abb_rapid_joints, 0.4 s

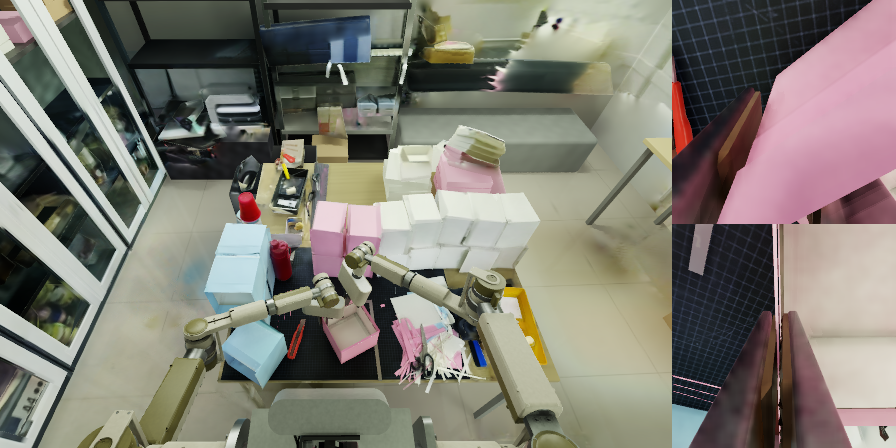R joints -14 90 -50 -86 -76 -69, 554 -44 132, -12 22 -97, -89 -46 1, 1. L joints 21 93 -62 -71 81 -58, 503 36 82, 0 0 -100, -14 -99 0, 16. Camera -59 -9 1301, 65 0 -76, 0 -100 0
T_ROB_R: MoveAbsJ [-13.6,90.3,-50.5,-86.5,-76.2,-68.7], vmax, fine, tool0;
T_ROB_R: g_MoveTo 0.9;
T_ROB_L: MoveAbsJ [21.4,92.8,-62.0,-70.5,80.7,-58.1], vmax, fine, tool0;
T_ROB_L: g_MoveTo 16.3;

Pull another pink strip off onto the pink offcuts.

T_ROB_R: MoveAbsJ [-12.2,94.4,-49.6,-94.0,-80.5,-64.0], vmax, fine, tool0;
T_ROB_R: g_MoveTo 0.0;
T_ROB_L: MoveAbsJ [21.4,92.8,-62.0,-70.5,80.7,-57.9], vmax, fine, tool0;
T_ROB_L: g_MoveTo 12.7;
